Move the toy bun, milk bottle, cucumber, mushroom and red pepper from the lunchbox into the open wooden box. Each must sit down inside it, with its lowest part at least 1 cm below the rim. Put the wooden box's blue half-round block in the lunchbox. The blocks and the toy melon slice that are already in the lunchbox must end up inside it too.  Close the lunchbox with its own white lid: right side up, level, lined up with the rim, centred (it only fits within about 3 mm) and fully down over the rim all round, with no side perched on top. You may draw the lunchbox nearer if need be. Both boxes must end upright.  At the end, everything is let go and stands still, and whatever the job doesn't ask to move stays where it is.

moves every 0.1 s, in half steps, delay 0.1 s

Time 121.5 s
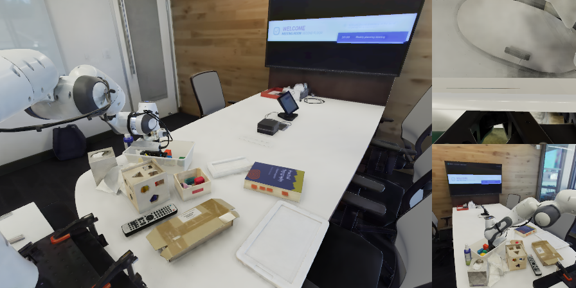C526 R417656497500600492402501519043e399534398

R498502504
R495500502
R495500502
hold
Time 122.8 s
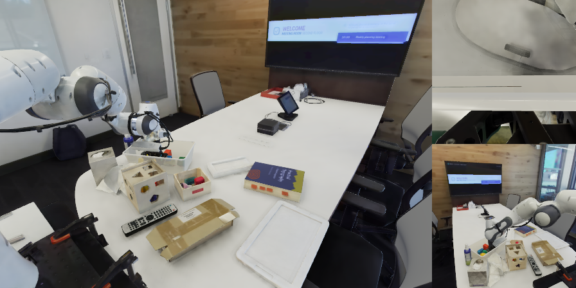C526 R417656498499600493402500519031e400534398

R499498497500498500469
hold
R500498496
R500498496
R500498496
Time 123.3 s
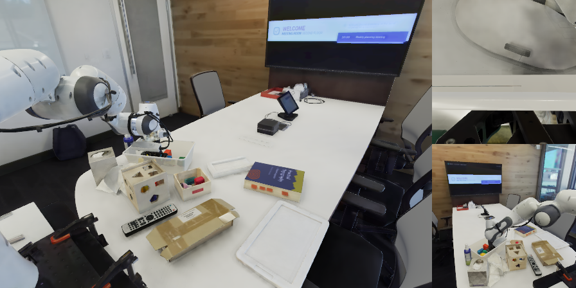C526 R417656498499600494402500519031e400534398

R500498496
hold
hold
hold
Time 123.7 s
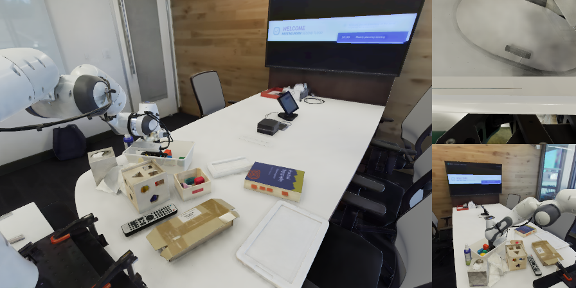C526 R417656498499600494402500519031e400533398

hold
hold
R497462492497502501490
R497426480
R497410480496500500490
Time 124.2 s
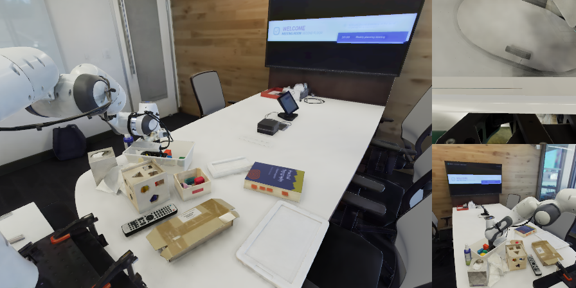C526 R417655497499600493402500519031e400531398

R496406482
R494390481
R493376478
R497362479
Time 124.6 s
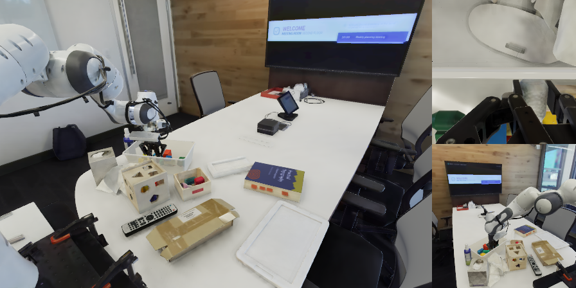C526 R417641497499600493402500519031e400517398

R499350479
R512368472496496500490
R522392466497494501490
R544428448496486498490
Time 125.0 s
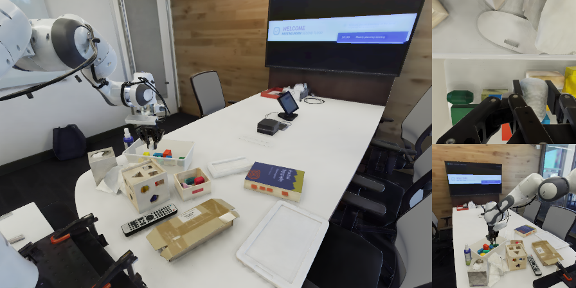C526 R417622497498600494401499517031e400502396

R565456434495478497490
R573472432495476497490
R579488432496476498490
R579498437498478499490
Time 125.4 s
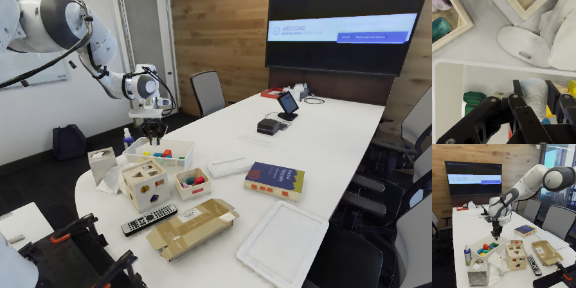C526 R425615488499600491400500506031e402492392

R577506440498478499490
R576514442499476497490
R577520445499476497490
R575522446499476497490
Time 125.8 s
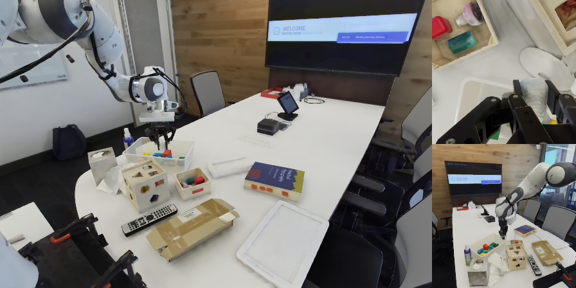C526 R436617479501599489400500494031e407488389

R575526449499476497490
R576528451499476497490
R576530451499478497490
R578532452499478497490
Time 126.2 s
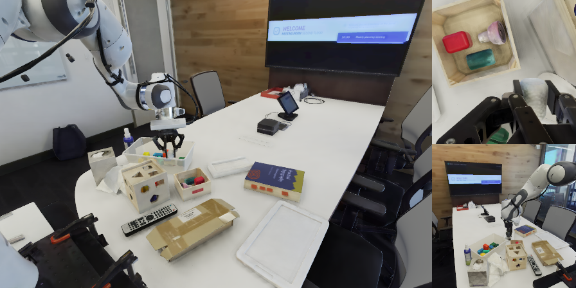C526 R446622469503599487402500480031e411487387

R580534453499478497490
R581536456499478497490
R579536459499480497490
R574536466501482498490
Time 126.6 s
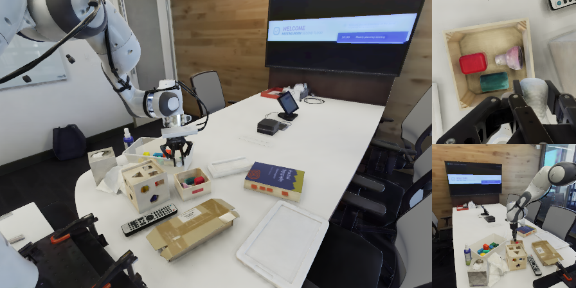C526 R455627460505599485405500468031e416487385

R567534474502486496490
R559530481502488496490
R551528488502492496490
R541522498502494496490
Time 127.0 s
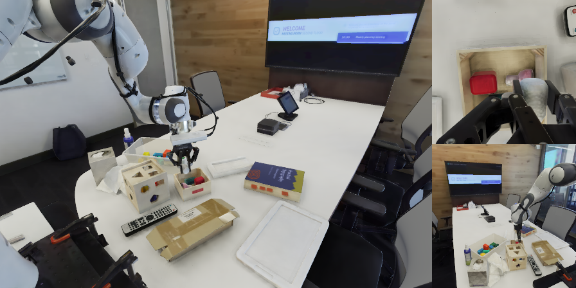C526 R463631453506599485408499460031e420488384

R538518501
R537516503502498496490
R538516501
R540516500500498496490
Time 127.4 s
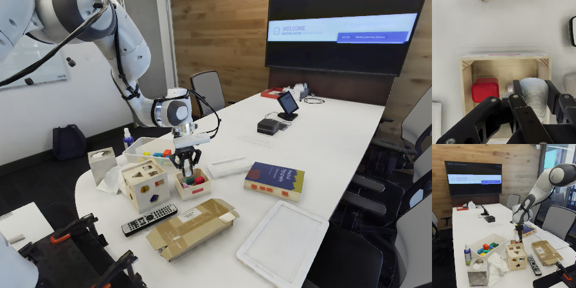C526 R465632451506599484409498458031e421488384

R540516500
R542518501
R538516506502500496490
R534514508
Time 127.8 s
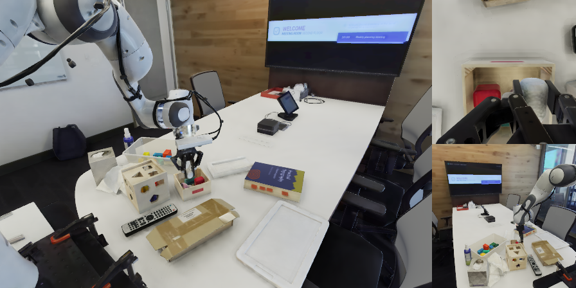C526 R467633449506598483410498456031e422488384

R530512511
R527510514
R526510515
R526510515
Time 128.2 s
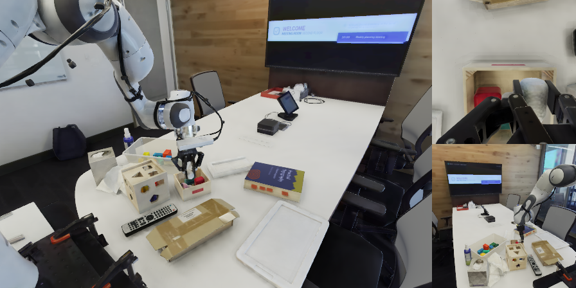C526 R467633449506598483410498456031e422489383

R524510514
R521508513
R512506511
R507502508
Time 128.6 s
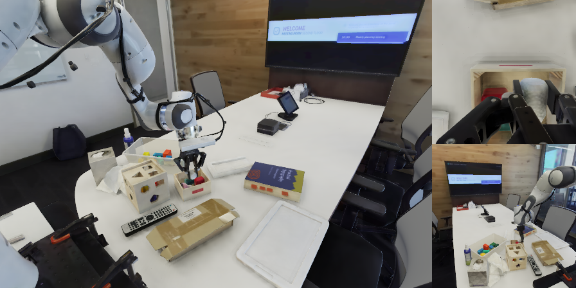C526 R470634450507599484410500456031e423490384

R500500504
hold
R496498498
R497498496
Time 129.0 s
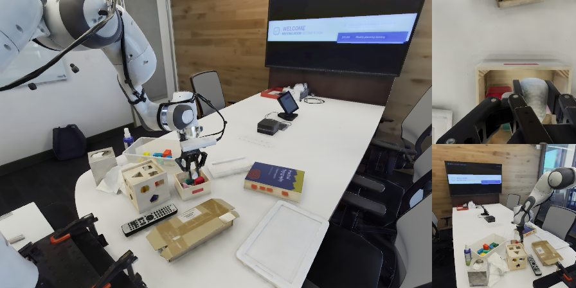C526 R471635451508599485410500456031e423492385

R497498496
R497498496
R497498496
R497498496
R497498496
R497498496
R499526502498500504490
R501552507
R502564510499498506490
R503572513
R504566513
R506558514503498504490
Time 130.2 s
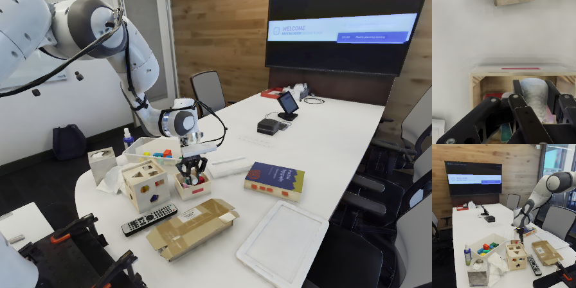C526 R471642450507598483410498456031e424497386

R505542516
R503534517
R503530517
R503524517
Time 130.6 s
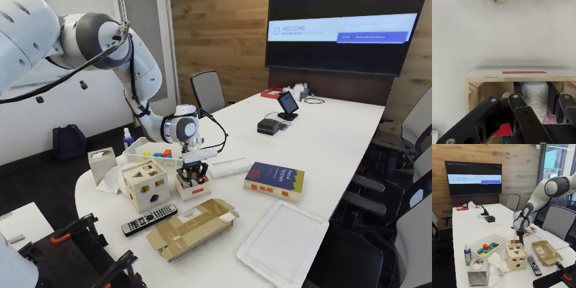C526 R471648450506598482410498456031e425502387

R501524516
R502524514
R497516510
R496510504504498502490
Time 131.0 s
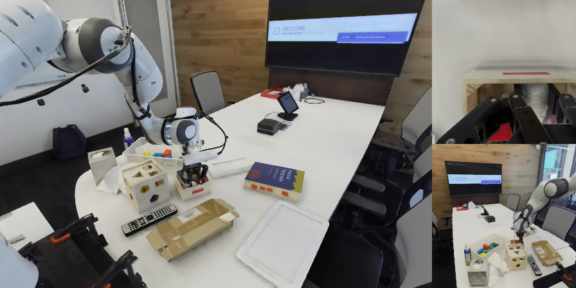C526 R471650450506598482410498456031e425504388

R496506504
R496504504
R496504504
R496504504
R496504504
R496504504
R496504504
R496504503504498502514
R497504501502500501508
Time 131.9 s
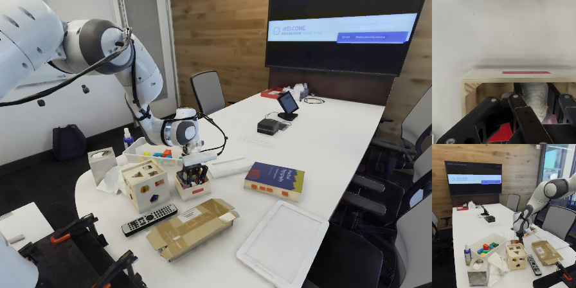C526 R471651450506598483410498456031e425504388

R498502499501500503508
hold
hold
hold
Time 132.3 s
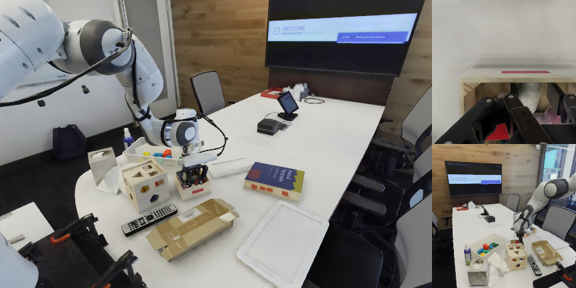C526 R471651450506598483411498455039e426504388

hold
hold
hold
hold
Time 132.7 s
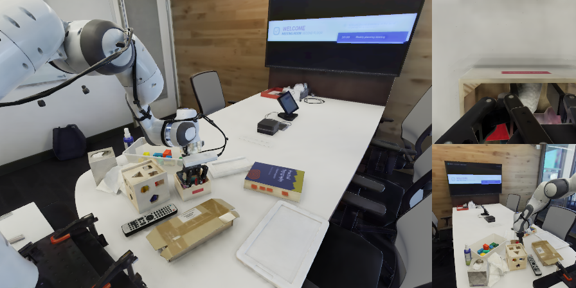C526 R471651450505598483410497456039e426504388

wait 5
R494460490
R488422480497500501500
R484380487
R477350493
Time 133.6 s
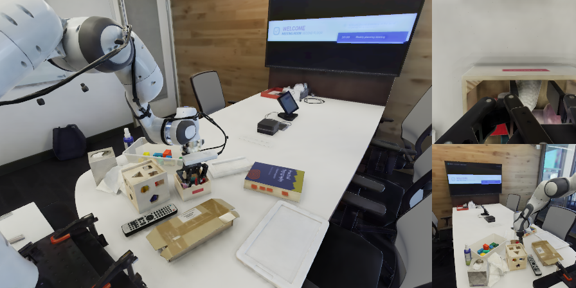C526 R471648451505599484410498456039e425501387

R465348507497506501500
R452360519498508499500
R447396525503524499500
R446428527506536496500
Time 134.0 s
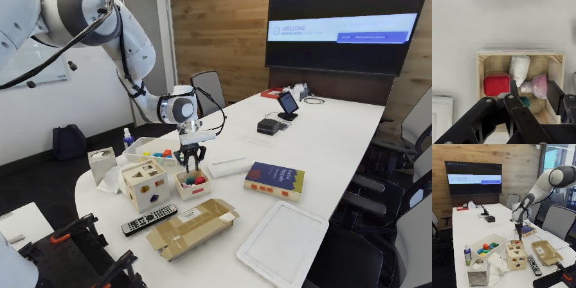C526 R467626456505599486409498458039e422489384

R447456529508546497500
R450470533509550496500
R449480544511554496500
R448484554512554495500
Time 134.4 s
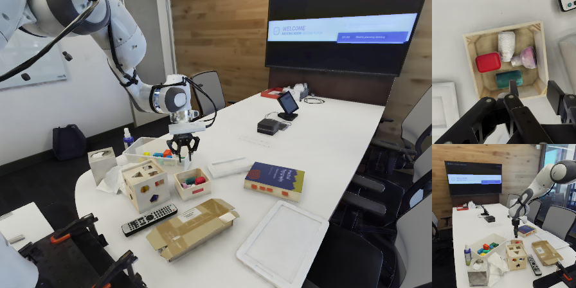C526 R460621462502599490403499475039e418485383

R444488561514554494500
R443492568513554493500
R463494551510540494500
R464498553510540494500
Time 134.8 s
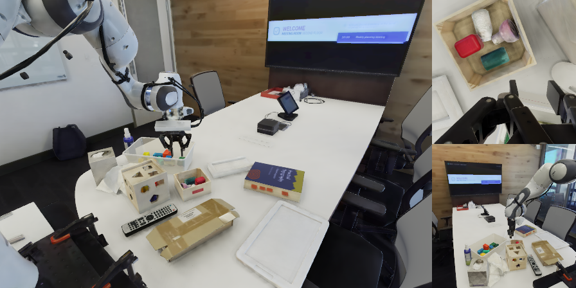C526 R451619471500600497400500499039e414485385

R464502558511544492500
R456506570513550493500
R448508577513552493500
R443512581513552491500
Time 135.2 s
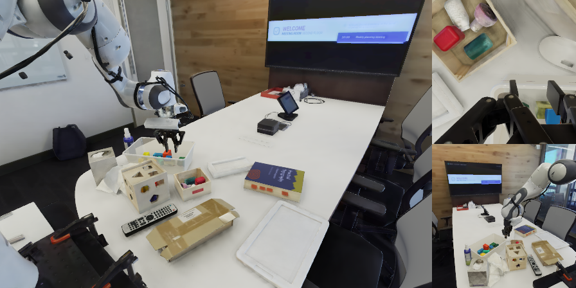C526 R443618479501600502402501519039e409485387

R444514584513552491500
R446516585515552492500
R446518585515552492500
R468516562512538495500
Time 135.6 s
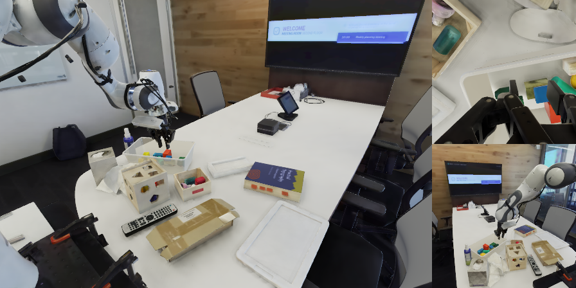C526 R433619490504600508409500541039e402489390

R468518562510538494500
R467518566513542493500
R476514555510536494500
R466516563513538493500
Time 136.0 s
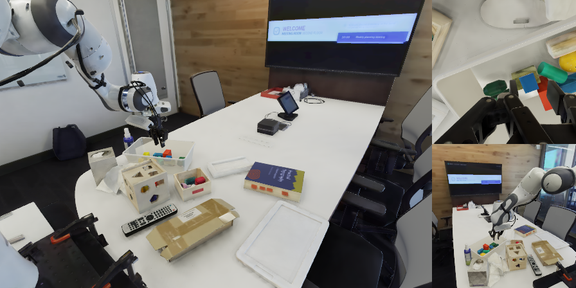C526 R426620498506599513418498557039e396493393

R458518569513540493500
R470516559510534494500
R461518563513536493500
R459520564513538493500
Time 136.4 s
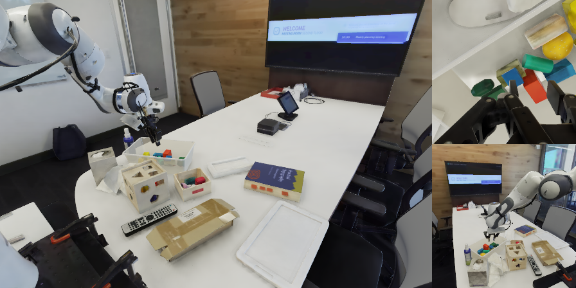C526 R418622506510598516429495571039e390499396

R468516555510532494500
R465516556510530494500
R468516551509530496500
R472514546507528495500
